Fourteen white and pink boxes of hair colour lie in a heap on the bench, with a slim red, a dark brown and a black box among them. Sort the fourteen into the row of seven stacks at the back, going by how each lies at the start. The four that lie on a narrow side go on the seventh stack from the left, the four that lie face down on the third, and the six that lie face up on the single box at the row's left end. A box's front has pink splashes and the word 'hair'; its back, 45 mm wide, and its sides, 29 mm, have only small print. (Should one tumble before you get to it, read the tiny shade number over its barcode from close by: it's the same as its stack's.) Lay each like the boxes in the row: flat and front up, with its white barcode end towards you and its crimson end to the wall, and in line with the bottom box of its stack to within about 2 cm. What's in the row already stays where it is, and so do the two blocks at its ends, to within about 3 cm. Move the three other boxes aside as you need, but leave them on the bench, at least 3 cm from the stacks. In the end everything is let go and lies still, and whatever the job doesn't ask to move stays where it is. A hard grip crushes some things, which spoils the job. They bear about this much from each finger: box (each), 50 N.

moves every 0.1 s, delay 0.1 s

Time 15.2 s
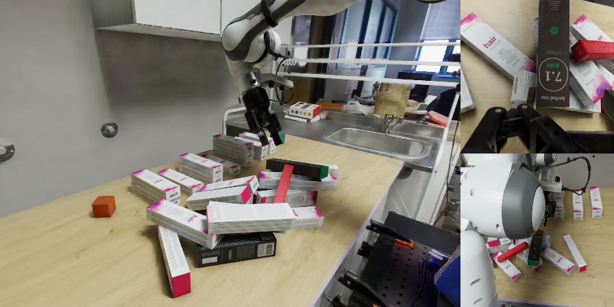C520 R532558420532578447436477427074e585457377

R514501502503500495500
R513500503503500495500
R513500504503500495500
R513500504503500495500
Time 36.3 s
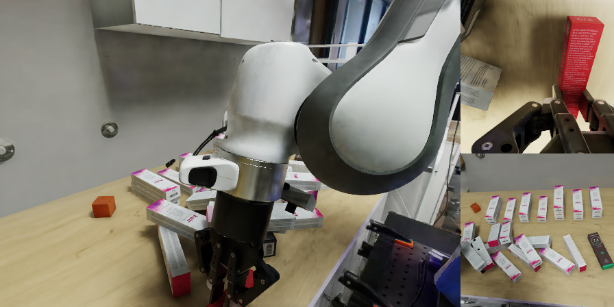C520 R496581311483596480573499432022e591441333

R504501502
R505502502
R504502502
R503501502
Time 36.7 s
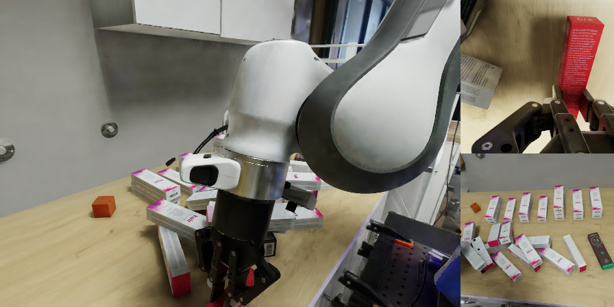C520 R497581312483596480573499432022e592440333

hold
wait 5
R499504500
R497509499499499501490
R497513499
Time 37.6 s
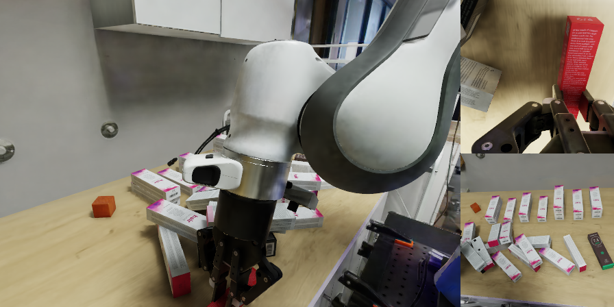C520 R497581312483597480573499432022e592440333

R496518499
R495520499
R495521498
R494518498
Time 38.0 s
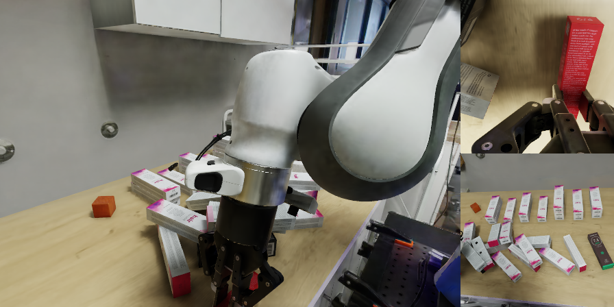C520 R498584312483596480574499433022e590441334

R494515498
R494511498
R493508498
R493506498500500501523
